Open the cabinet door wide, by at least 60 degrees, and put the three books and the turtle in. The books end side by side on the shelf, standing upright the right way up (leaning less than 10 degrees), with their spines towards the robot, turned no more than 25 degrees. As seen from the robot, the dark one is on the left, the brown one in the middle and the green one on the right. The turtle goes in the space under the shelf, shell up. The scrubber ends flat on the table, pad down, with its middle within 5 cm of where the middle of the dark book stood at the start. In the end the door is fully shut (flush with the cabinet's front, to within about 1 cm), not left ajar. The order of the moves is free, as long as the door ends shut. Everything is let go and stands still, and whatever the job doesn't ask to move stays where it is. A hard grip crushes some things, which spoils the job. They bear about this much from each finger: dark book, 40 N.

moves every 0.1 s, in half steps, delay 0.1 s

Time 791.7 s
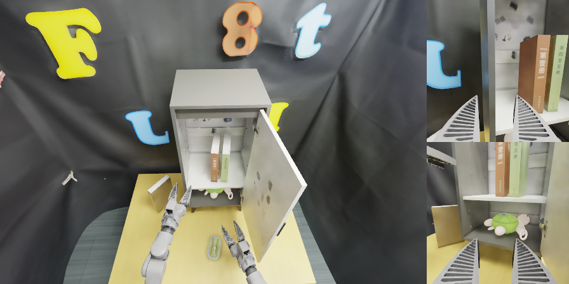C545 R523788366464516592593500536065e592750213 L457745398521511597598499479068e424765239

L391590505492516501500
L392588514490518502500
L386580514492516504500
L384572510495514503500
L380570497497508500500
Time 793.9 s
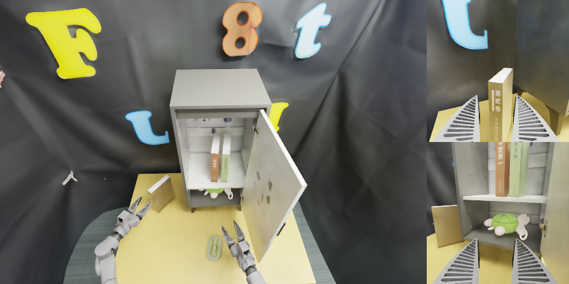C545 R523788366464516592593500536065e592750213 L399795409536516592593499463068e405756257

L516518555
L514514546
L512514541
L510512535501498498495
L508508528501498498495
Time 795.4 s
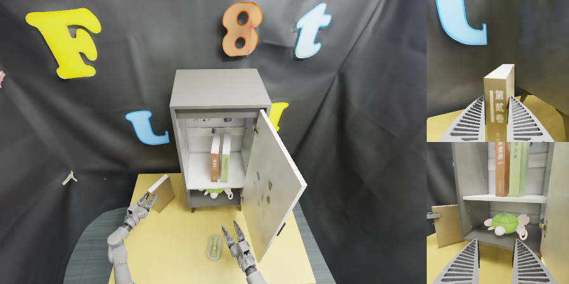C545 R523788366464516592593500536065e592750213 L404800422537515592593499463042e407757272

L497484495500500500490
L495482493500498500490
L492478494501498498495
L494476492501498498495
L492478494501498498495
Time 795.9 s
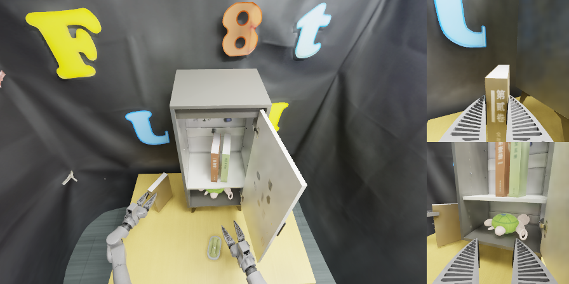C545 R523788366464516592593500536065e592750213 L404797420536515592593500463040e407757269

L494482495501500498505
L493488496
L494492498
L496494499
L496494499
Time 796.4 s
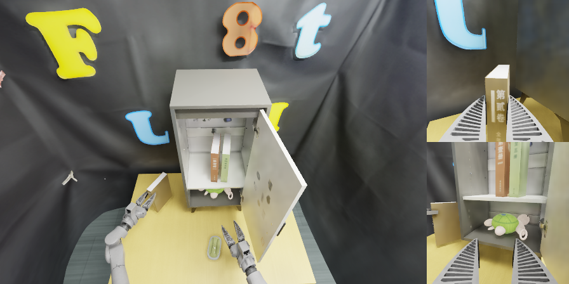C545 R523788366464516592593500536065e592750213 L403795420537515592593500463040e407757267

L496494499
L496494499
L497496500
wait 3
L499492489
L499486476
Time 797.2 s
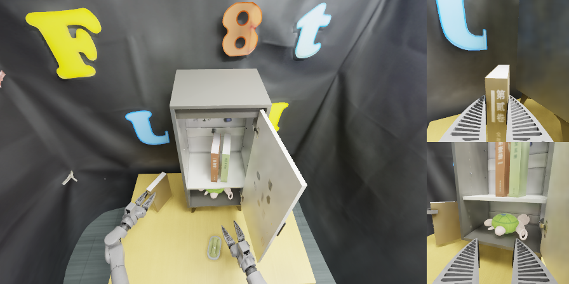C545 R523788366464516592593500536065e592750213 L403794419536514592593499463040e406757264

L501474449
L502462426
L513448404500498500500
L523440391497494500500
L538436389497492500500
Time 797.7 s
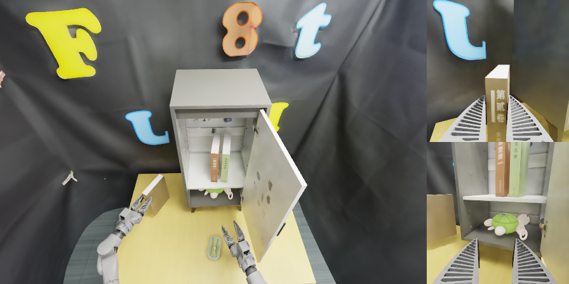C545 R523788366464516592593500536065e592750213 L403779401534513593594500466040e408756244

L551434392496492499500
L562430404496494499500
L570426413496496499500
L580422426
L586420434498504499500
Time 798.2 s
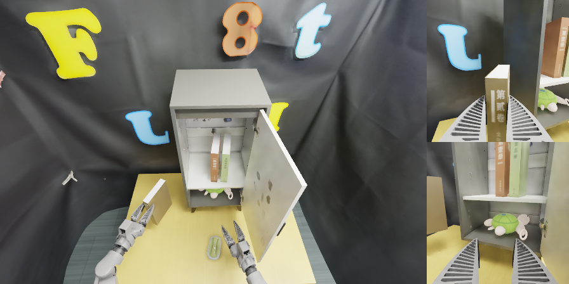C545 R523788366464516592593500536065e592750213 L418757379529514595596499471040e416751217

L593416448501508498500
L594416459503510500500
L598412470504514498500
L599412478507514498500
L600410495511512496500
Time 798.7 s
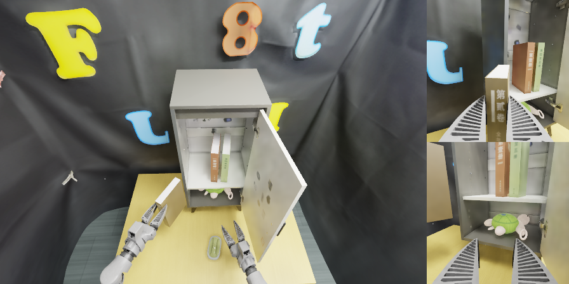C545 R523788366464516592593500536065e592750213 L443735369539510591592499461040e420748211

L601406507515510494500
L597412537519500493500
L586420562519490493500e485546584
L566438592515480497500e471554632
L558456611509474502500
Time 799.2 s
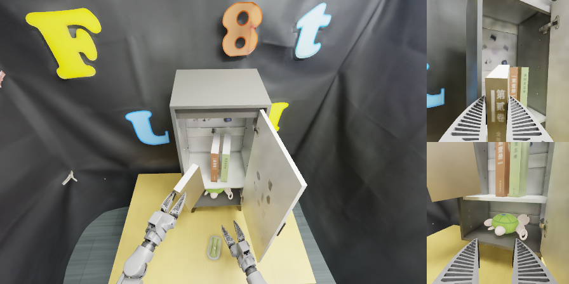C545 R523788366464516592593500536065e592750213 L466717381536497593593497464040e420757230

L552466622501474506500
L544468628496474507500
L539466631495472506500
L539466634492470504500
L540468624490470502500
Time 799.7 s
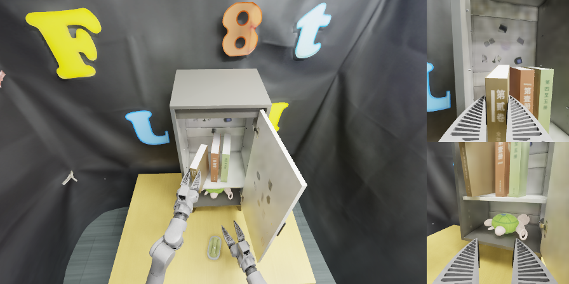C545 R523788366464516592593500536065e592750213 L480716412513506599599500487039e429765278

L540472614490472502500
L534488584493478499500e584460593
L528502557496484499500
L514510530498490499500
L505510512
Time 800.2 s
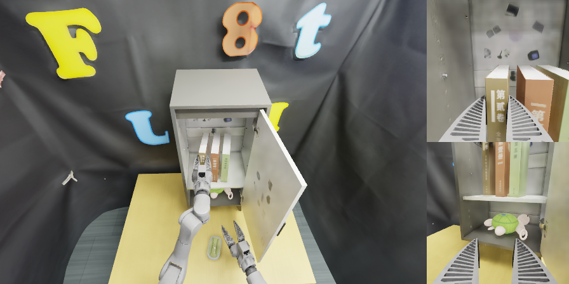C545 R523788366464516592593500536065e592750213 L488717430497513599600500503039e448759303

L496504505
L496502502
L494498501
L494498501
L496498502
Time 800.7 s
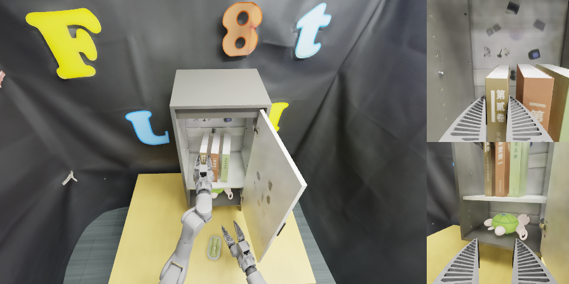C545 R523788366464516592593500536065e592750213 L488717431496512599600500504039e449759303

hold
hold
hold
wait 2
R505504488498498499495 L500500500500500500514
R508508475496496499495 L501500498500500500508
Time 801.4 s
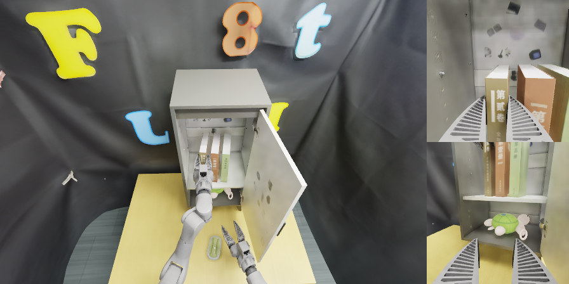C545 R523788365464517592593499536064e594747212 L488717431495512599600500505042e449760302

R518518444490488497490 L502502486
R527528418484484494490 L502502473
R535542386479480490490 L502504454
R541550370476476488490 L503506440
R546556364473476488490 L505516419500500500505e519532440
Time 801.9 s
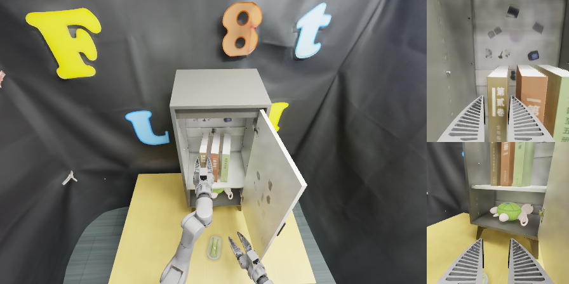C545 R533795346454530584588498548043e605730206 L488717423495511599600500505047e449763296

R549558364473478488490e534382469 L506526403500502500505e514538421
R559562367475480487490e517394470 L510566404
R573564376476484485490 L505596413500504500500
R591560401479488488490 L504624430502504501500
R604556423481490489490 L503640443500506500500
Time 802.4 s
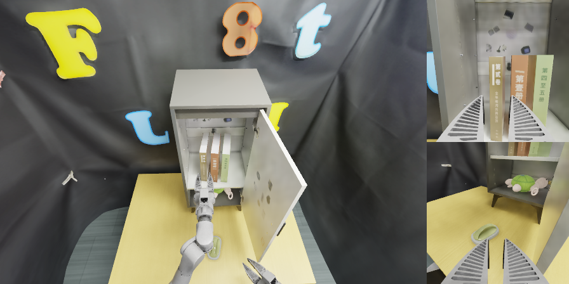C545 R550808318447551568578499562022e613708201 L490731402497508600600499503050e443770274

R619538469486492491490e489494488 L510650448493508502500e440498369
R625518503491494495491e485522493 L511650449489506501500e463492388
R613494552498496499493 L516650446482506500500
R588480579502492501495 L518644444479506500500
R536468606505490504495e530564551 L522638440476508501500
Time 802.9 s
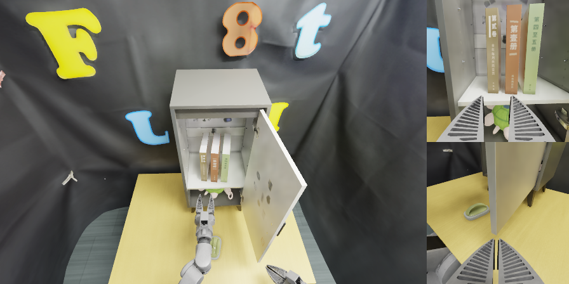C545 R577810322444556561574501568001e615709205 L492765390502517599600499498050e431769249

R500466622506490505500e528572560 L524638434472508500500
R475464620510494506500 L523632428467508501500e506490443
R462470604509494505500 L524630421466508503500e512490445
R466484568505496504505 L521624413466506503500
R477490546 L519618406467506501500
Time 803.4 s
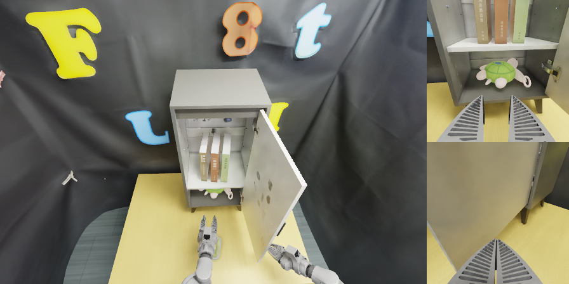C545 R572803346438550560569500572000e622720217 L497796372507541591600500492050e430766236

R490498521 L520608395467508501500
R496498507 L517602386469508503500
L515590382472508503500
L515584379473508504500
L513578407477508502500
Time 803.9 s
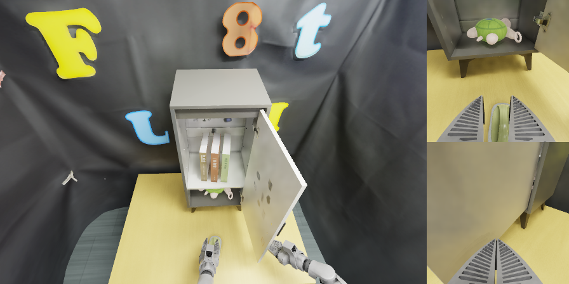C545 R571803349438550560569500572000e623722220 L501819346511561578599500486050e429762225

L513572435483506502500e502486473
L509556474492504501500e509498489
L504538501
L499518510
L499504507
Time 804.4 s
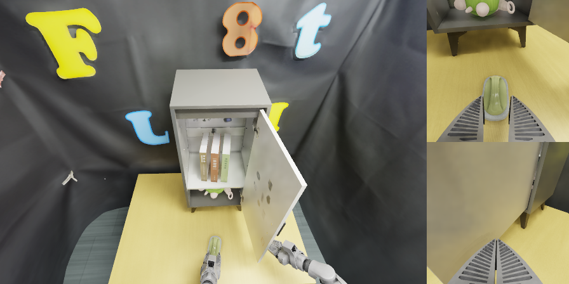C545 R571803349438550560569500572000e623722220 L503831339513567573599499483050e429760222

L499500504
hold
hold
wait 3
L501508508
L502514517
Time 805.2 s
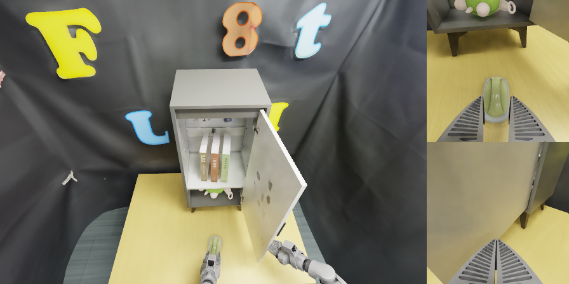C545 R571803349438550560569500572000e623722220 L503831340513567573599500483050e430761224

L503530537
L506542552
L508544559
L511542556
L508530540
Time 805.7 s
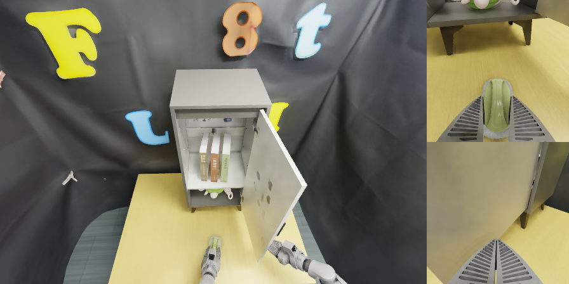C545 R571803349438550560569500572000e623722220 L504841351513567573599500483050e433765231

L506520531
L506510515498500499460
L503502505498500499460
L503502500498500499467
L501502498498500499477
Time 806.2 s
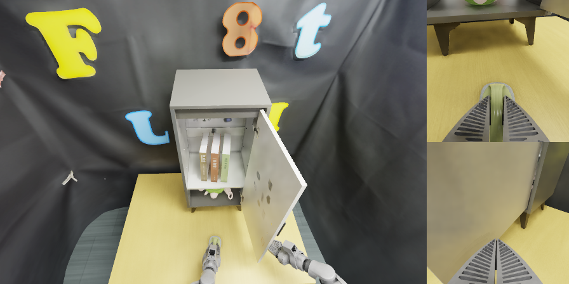C545 R571803349438550560569500572000e623722220 L505843355513567573599499483024e434767235

L503502497500500500478
L501502496500500500478
L500488497
L497474497
L495466496
L493466496
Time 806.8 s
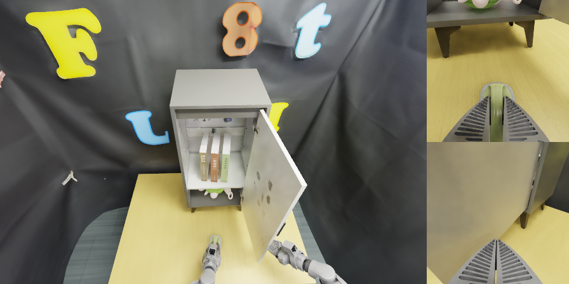C545 R571803349438550560569500572000e623722220 L505839355513567573599499483024e434767235

L496480499
L497494497
hold
hold
R490500499 L488500508
R481500497 L477498515500496500490
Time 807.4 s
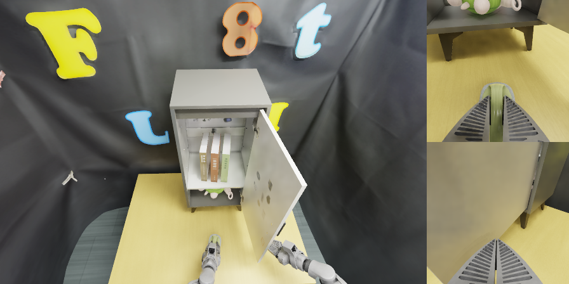C545 R570803349438550560570500572000e623722220 L503837355513567573599499483024e433767234

R467500493 L453496534503492500490
R456502490 L432494550504490498490
R455504488502500501500 L407490568506488499490
R459502489 L393492575506488499490
R450498495 L392492579506490499490
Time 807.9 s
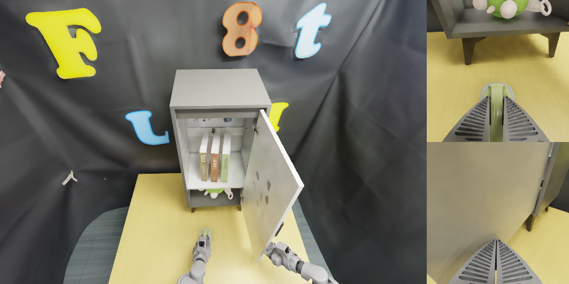C545 R561803347438549561570500571000e622722219 L483836368506565575600499493024e429766237

R442498498 L391494581503490500490
R428500499503500503500 L391496584503492500490e482502537
R422498503e492524504 L394500586503494500490e483502543
R414494512504500501500 L397504589
R412492521506502502500 L401504594
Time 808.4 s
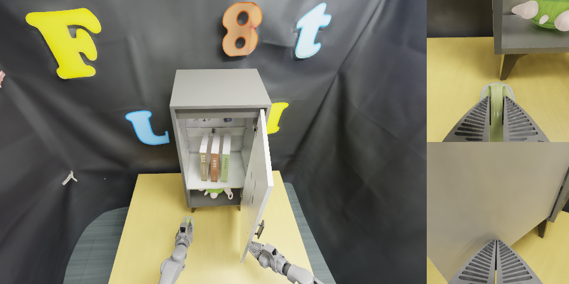C545 R543804347438548562571501570000e621726221 L456836389502564577600498499023e423766247

R413492529506502502500 L398500600499500502490
R415492536506500502500 L400496604
R417490546507500501500 L400492607497498503490
R421488554507502501500 L399492608496494502490
R425484565509502502500 L401494610497494500490
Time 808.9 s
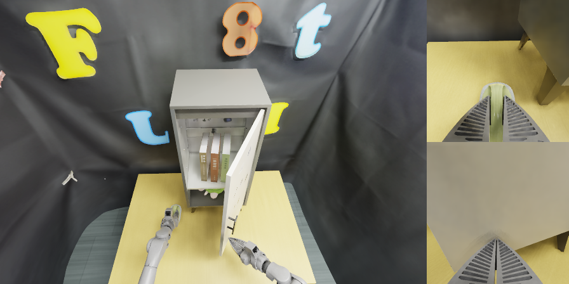C545 R520805353438545564573502569000e618739230 L431838413500567575600499501023e416762268

R430482572509502502500 L405496608500494500490
R436482580509502502500 L420504592502494501490
R441484583509504502500e439576551 L437512575500494503490
R456486575507504501500e444562542 L463516545
R466486563506504502500 L483514527
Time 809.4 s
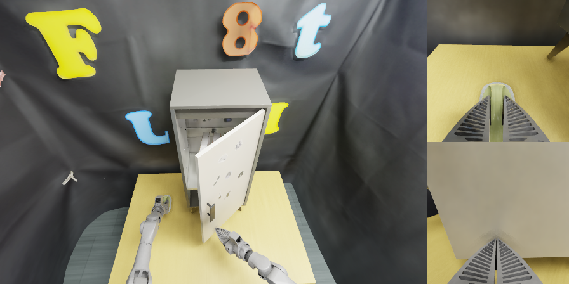C545 R504804368438541567574501568000e608755241 L414842431497568573600499506023e413756287

R479490540 L495510512
R490494528 L499502507
R495498519 L500498503502500501530
R494500516 L500498503502500501530
R494500516 L500498503502502501526
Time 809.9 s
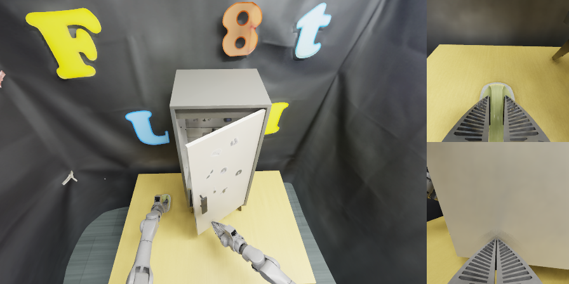C545 R500803374438540568574501567000e602761246 L413843433497568574600498506046e414755290

R494500516 L499500502500502503506
R496500515503502500500 L499492492
R494500516 L500482482
R492500525 L499464457
R487500534 L502448439
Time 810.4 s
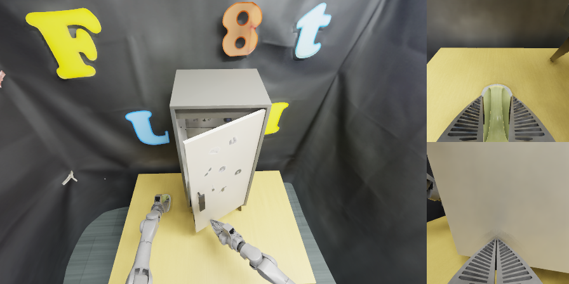C545 R498803378439539568575501567000e599763250 L413838430496567574600500505050e413756284

R481498554504502501500 L505438413498500499540
R474498569 L509432396498500499540e491520396
R472494581505502504500 L512444398497502500540e496516405
R474492588505502504500 L519458409496502499535
R480492580 L514474436497502497525
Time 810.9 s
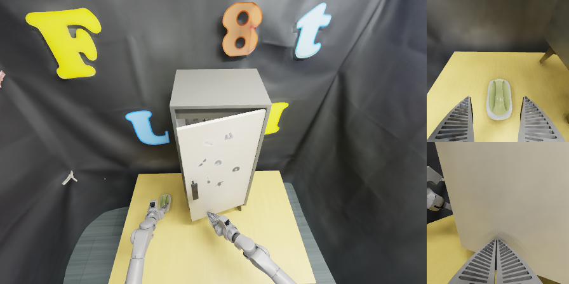C545 R492805393439537570576501565000e591768260 L414821409496567574600500506109e410759266

R484488572506502502500 L509484458498502499511
R491492555e466510531 L507496480
R494494542 L506502492
R498494530 L505502497
R501494524 L504502498
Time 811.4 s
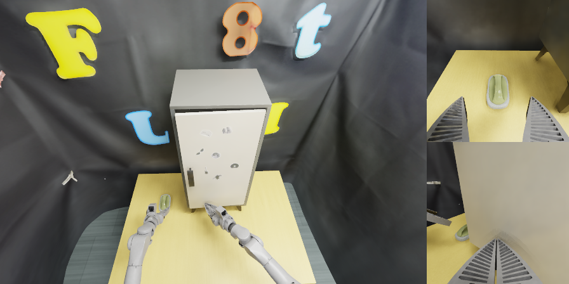C545 R489804405439535571576500565000e584770269 L414819404496567574600500506118e409759260

R501496514 L504502498
R501498506 L505502497
L504502498
hold
hold
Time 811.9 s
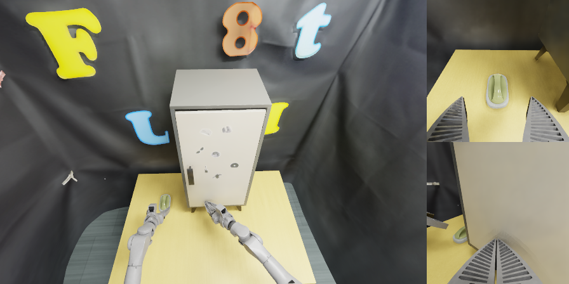C545 R489803407439535571576500565000e585770269 L415819404496568574600499505118e409759260

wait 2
R509500492
R514498483
R532500459500500500540
R550500440500500500540
R569500420499500502540
R583498410499498502540
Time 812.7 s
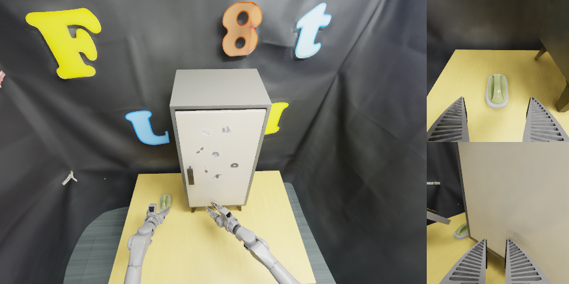C545 R500801398440534572577499564045e592767261 L415819404496568574600499505118e409759260

R575502414497498500540
R563506422497498500540
R539504444497498500540
R523504460497498500528e515480460
R508500478499500502512e501492477
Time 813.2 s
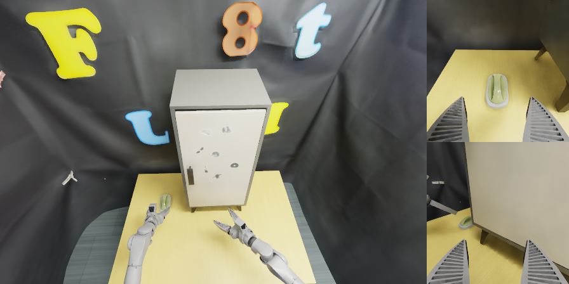C545 R515801384440535572576499565116e604760246 L415819404496568574600499505118e409759260

R499502489
R498498496
R498498499
hold
hold
hold
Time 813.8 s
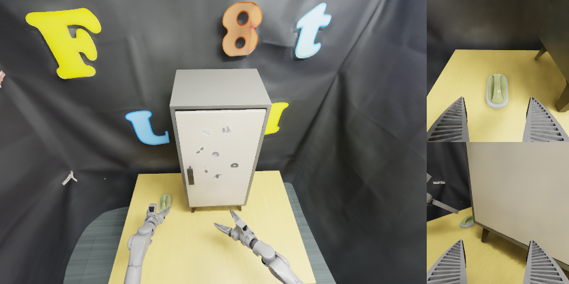C545 R515801383440535572576500564118e604759244 L415819404496568574600499505118e409759260

hold
hold
hold
hold
hold
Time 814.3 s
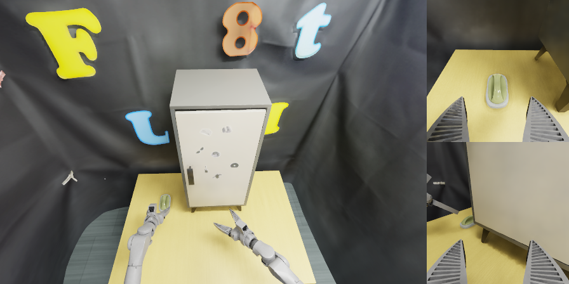C545 R515801382440535572576500564118e604759244 L415819404496568574600499505118e409759260

hold
hold
hold
hold
hold
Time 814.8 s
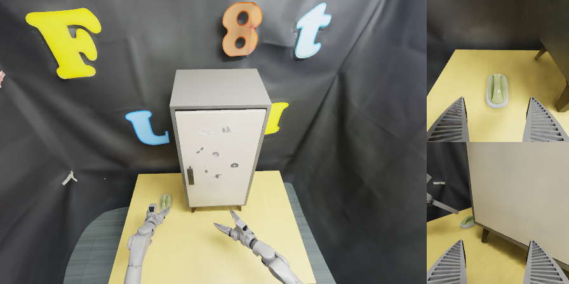C545 R515801382440535572576500564118e604759244 L415819404496568574600499505118e409759260

hold
hold
hold
hold
hold
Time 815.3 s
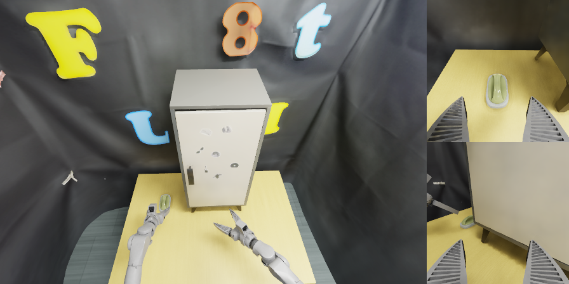C545 R515801382440535572576500564118e604759244 L415819404496568574600499505118e409759260

done
